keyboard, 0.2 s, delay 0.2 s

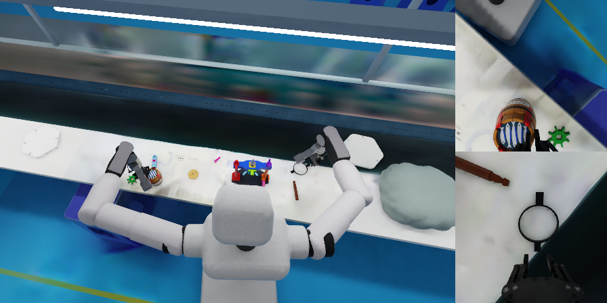R 441 1245 596, 0 100 0, -39 0 92, 34. L -467 1199 495, 0 100 0, -84 0 -55, 7. Camera 1297, -2 88 47, 100 2 0

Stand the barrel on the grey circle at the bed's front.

R> x1 L> d21 r19 s3 q1 x7
